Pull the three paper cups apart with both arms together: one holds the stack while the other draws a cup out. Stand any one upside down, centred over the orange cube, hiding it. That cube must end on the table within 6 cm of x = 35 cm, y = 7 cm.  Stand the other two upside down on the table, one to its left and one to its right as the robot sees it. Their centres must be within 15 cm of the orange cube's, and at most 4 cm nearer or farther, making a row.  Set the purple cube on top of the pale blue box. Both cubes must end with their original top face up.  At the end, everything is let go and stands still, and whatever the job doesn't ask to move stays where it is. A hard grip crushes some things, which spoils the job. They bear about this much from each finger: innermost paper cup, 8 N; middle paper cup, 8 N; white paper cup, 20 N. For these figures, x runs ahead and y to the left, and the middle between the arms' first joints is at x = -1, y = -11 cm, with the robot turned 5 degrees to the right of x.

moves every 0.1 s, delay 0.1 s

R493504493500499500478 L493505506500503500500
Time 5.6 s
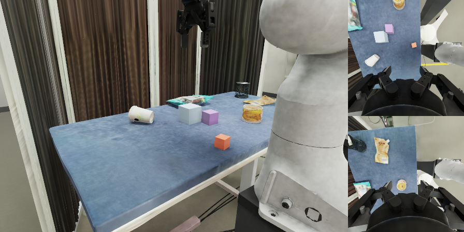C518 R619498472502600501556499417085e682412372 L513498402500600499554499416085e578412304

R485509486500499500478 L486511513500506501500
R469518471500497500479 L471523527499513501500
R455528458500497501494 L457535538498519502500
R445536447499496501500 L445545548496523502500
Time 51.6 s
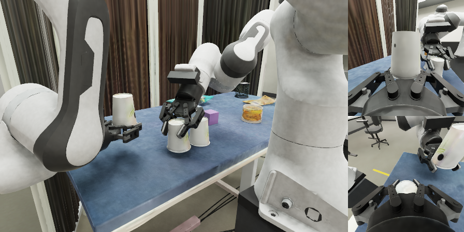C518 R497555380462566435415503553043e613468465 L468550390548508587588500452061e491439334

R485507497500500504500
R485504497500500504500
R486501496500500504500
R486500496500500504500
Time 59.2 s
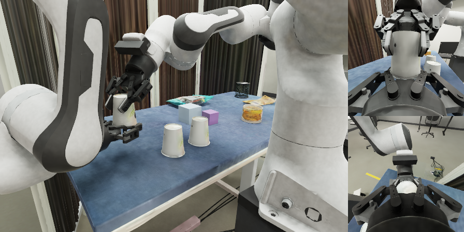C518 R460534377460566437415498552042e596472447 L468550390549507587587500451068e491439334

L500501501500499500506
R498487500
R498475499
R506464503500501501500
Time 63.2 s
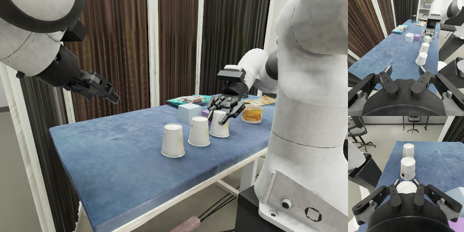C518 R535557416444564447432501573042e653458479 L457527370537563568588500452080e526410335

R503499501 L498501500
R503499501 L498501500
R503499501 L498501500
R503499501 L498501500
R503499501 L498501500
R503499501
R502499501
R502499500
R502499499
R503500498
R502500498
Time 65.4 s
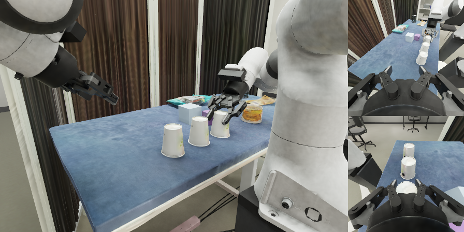C518 R535557416444565448432500573062e653457478 L456527370537564568588500452080e525410335

R500490500500500500511
R500479500
R500460501
R501445502
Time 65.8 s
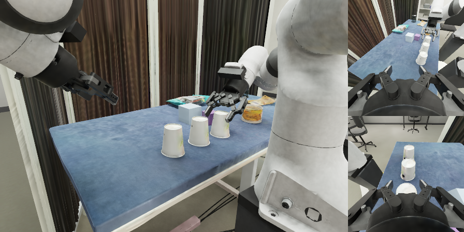C518 R535554415444564447431500573079e655455478 L456527370537563568588500452080e525410335

R503448512504513496495
R505457521507525492495
R507478528509536486495
R507494533513541483500
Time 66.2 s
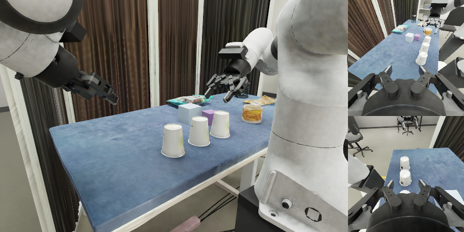C518 R534537418439564453442504581074e660443471 L457527370538563568588500452080e525410335

R505502537514543481500
R502502540515544481500
R499499543513544482500
R498495545510545484500
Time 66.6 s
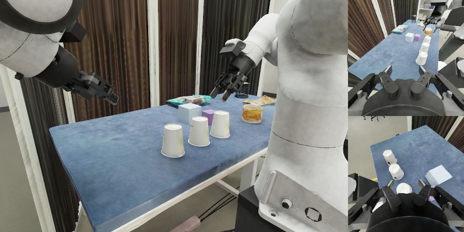C518 R537540426443580483482508598074e646417443 L457527370538563568588500452080e525410335

R497492543507545486500
R496492541500544487500e481489415
R494494531499537489500e486495439
R494499530495540488500e486500452
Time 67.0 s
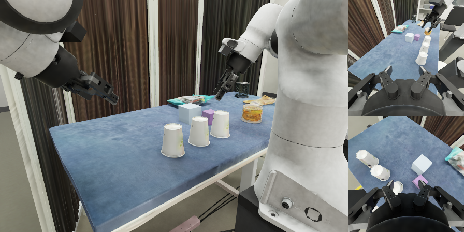C518 R538540435452587507513499599074e638409416 L457527370538563568588500452080e525410335

R493499528494540489500e486501460
R493498534493549486500e485503461
R491497540492557484500e481505462
R491498546491563482500e475508464
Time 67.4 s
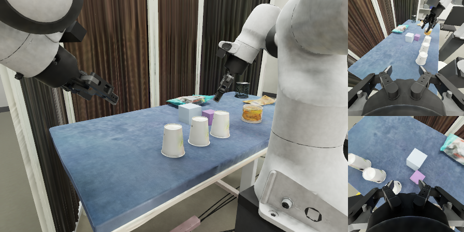C518 R539543438460591511530502595074e635409411 L457527370538563568588500452080e525410335

R491505550491564481500e466513467
R491513553492563482500e456519470
R489524548496549485500e447524473
R486536537502530491500
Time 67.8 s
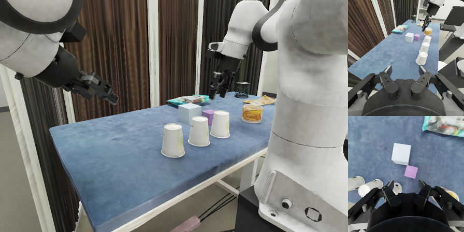C518 R541544445480597512572506570074e633409406 L457527370538563568588500452080e525410335

R486541522504512495500
R492543512504505496500
R492531509504502498500
R492520509503500499500
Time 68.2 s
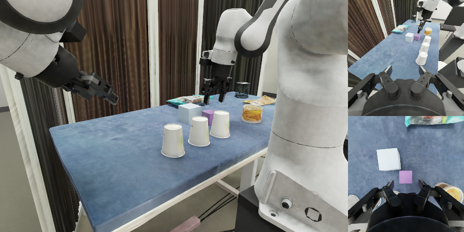C518 R539551450488598515583501555074e623414402 L457527370538563568588500452080e525410335

R491511509
R492507509
R492507508
R493508507
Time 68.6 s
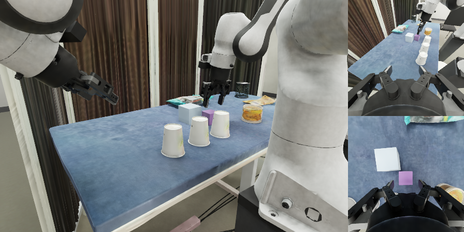C518 R539553451489598516584501555074e620416402 L457527370538563568588500452080e525410335

R494508506
R495508506
R497506505
R499503503
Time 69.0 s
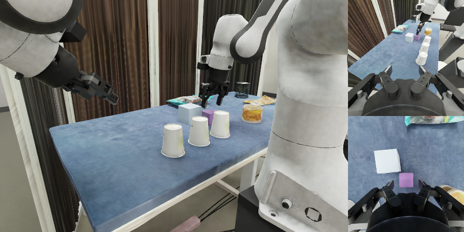C518 R538555452489598517584500555074e618417401 L457527370538563568588500452080e525410335

hold
R500497499
R501496498
R501496498
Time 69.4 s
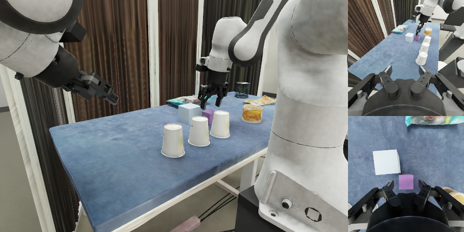C518 R537556453489598518583499556074e616418401 L457527370538563568588500452080e525410335

R502497498
R502497498
R502497498
R502497498
R502497498
R502498498
R503499499
R504500499
R504501499
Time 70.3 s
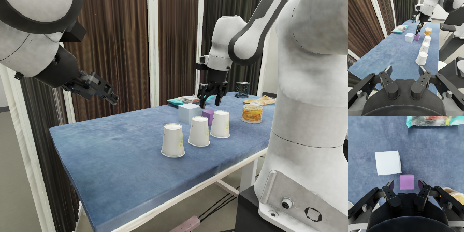C518 R536555453488598518583500556074e617418401 L457527370537563568588500452080e525410335

R504501499
R502500499
hold
hold
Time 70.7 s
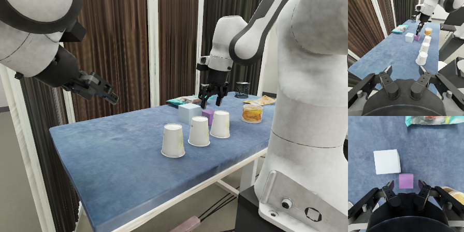C518 R537555452489598517583500556074e617418401 L457527370537563568588500452080e526410335

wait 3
R501507500
R501514500500501500500
R501521500
R500525500
R498527503
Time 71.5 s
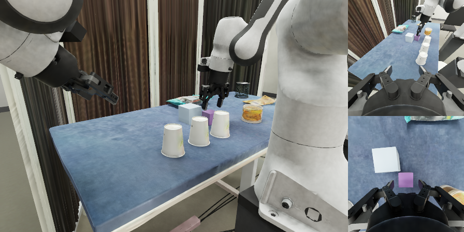C518 R538557451489598515583501555074e617418401 L457527370537563568588500452080e526410335

R496527505503501500500
R495523506503501500500
R494517506503501501500
R492512505503500501470
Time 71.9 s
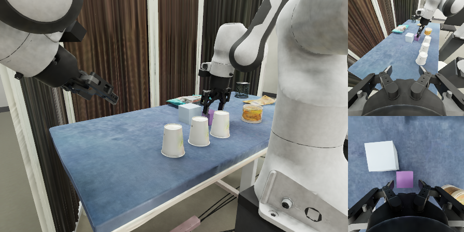C518 R540562451490598515584500555074e615419402 L457527370537563568588500452080e526410335

R492509505503500501470
R492508505503500501471
R492508505503500501486
R493508505
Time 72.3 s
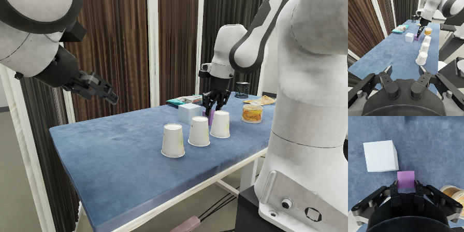C518 R539562451489598516584500555044e614420401 L457527370537563568588500452080e526410335

R494508504
R495506503
R495503503
R496491501
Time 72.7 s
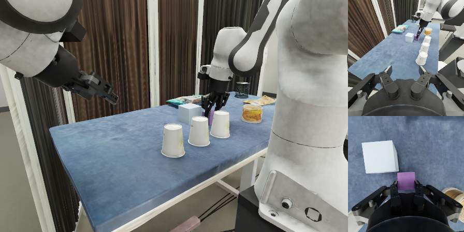C518 R539564452489598518584499555044e612422401 L457527370537563568588500452080e526410335

R497479500
R498459500
R502441498
R502428495
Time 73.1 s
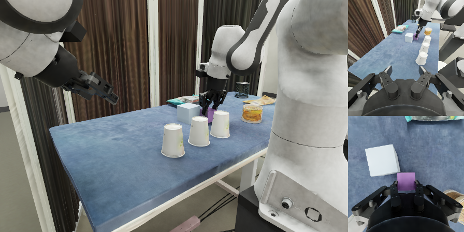C518 R536560454488597520584499555044e613421400 L457527370537563568588500452080e526410335

R503421492496500499500
R490427495495498499500e550470518
R477436500496497499500
R466455507497496498500
